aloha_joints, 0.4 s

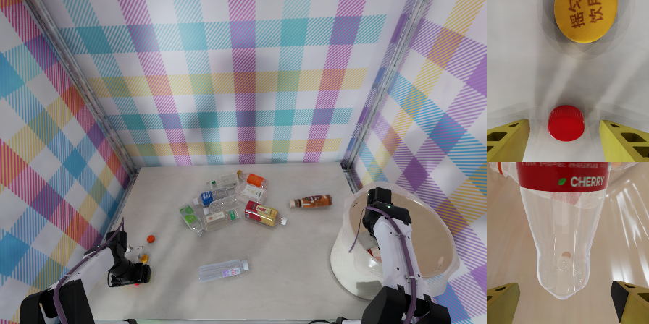R joints -21 82 72 -66 37 -114, 232 -503 189, -5 -62 -78, 100 -3 -4, 76. L joints 18 81 39 -46 0 12, 194 371 16, 1 1 -100, 12 -99 -1, 59. Camera -63 -51 888, 70 2 -71, 0 -100 -3
[0.320, 1.420, 0.678, -0.811, -0.006, 0.204, 0.63, -0.367, 1.436, 1.249, -1.147, 0.639, -1.992, 0.82]

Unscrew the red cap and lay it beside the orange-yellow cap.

[0.319, 1.421, 0.680, -0.822, -0.003, 0.202, 0.63, -0.363, 1.436, 1.247, -1.137, 0.660, -1.989, 0.82]
